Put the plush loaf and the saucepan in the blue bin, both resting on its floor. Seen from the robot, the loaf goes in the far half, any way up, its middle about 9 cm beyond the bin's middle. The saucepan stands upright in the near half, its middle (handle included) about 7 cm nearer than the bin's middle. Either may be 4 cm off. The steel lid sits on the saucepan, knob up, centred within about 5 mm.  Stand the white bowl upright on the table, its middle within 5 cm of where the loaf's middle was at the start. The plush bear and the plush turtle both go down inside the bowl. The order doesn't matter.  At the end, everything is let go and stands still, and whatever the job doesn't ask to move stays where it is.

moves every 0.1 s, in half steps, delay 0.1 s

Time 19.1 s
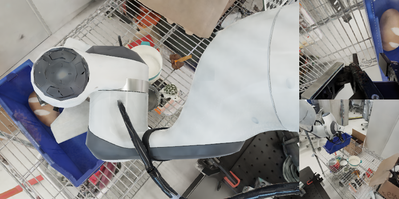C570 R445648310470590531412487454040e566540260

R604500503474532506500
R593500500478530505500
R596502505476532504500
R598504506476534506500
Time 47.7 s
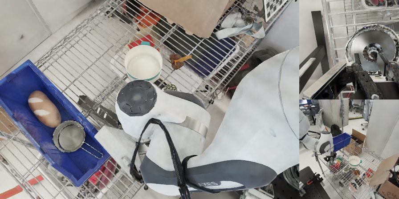C570 R496683284503600500429502571034e570532258

R482520508
R482520508
R484518506
R489512503
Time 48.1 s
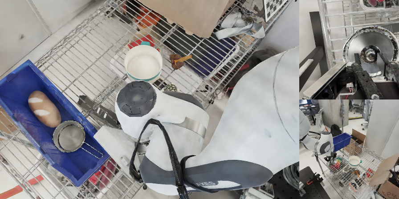C570 R495684285501600500429501570034e569533258

R493506502
hold
hold
hold
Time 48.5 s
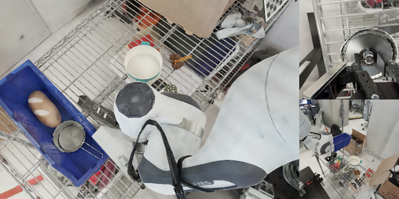C570 R493685285500600501429500570034e568534258

R504502499
R504502499
R504502499
R504502499
R504502499
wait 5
R504502499500502500465
R504502499500502500465
R504502499500502498467
R504502499500500498477
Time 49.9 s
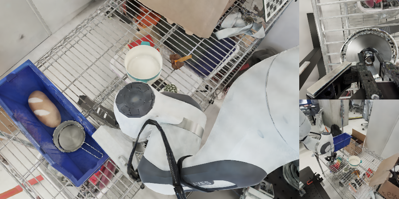C570 R493685285500600501429499571019e569534258

R505504497499500498483
R505504497499500498484
R505504497499500498484
R505504497
R505504497
R505504497
R505504497
R505456497495500503490
R505410495490500506490
R498368500487500509490
R491334504484498513490
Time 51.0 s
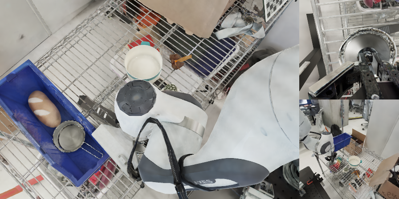C570 R493682286498600500430499572016e570533259

R498358500485496509490
R490366506485496509490
R479376511484494508490
R452384527483494510490
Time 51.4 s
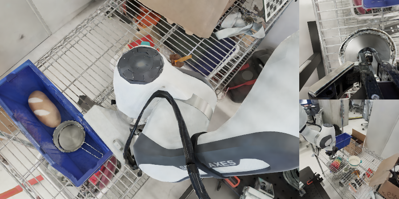C570 R490665289493600496431498573016e578524260

R427386544481494512490
R412400546483494512490
R407418543483494512490
R407436534483492510490
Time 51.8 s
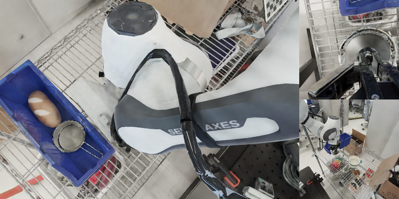C570 R482651296487599492432498573016e581523262

R399452518484492508490
R393460506485492509490
R396464497486494507490
R405470485488494505490
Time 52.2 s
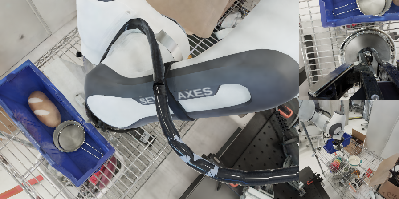C570 R471647301485598489431498573016e578527265

R419472478489496503490
R430474474491496504490
R442472475491498502490
R452472478491498502490
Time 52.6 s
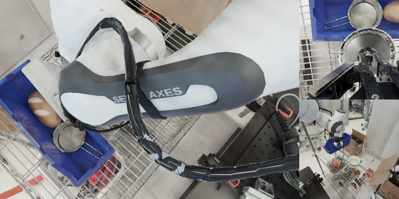C570 R460646299483598486430498571016e573534266

R460470480492498500490
R465470483492498500490
R467470484494500500490
R469470484494500500490
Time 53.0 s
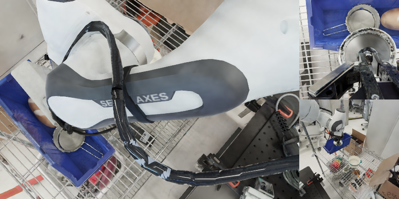C570 R456646298482597485430498571016e570537266

R471472483494498500490
R477472486494498500490
R482472489
R486470490
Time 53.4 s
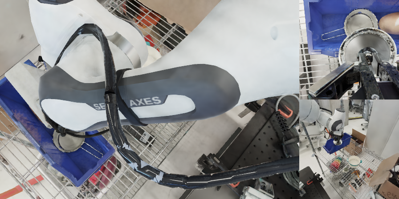C570 R453646297482597485430498571016e569539266

R490470491
R490470489
R492472490
R494482490
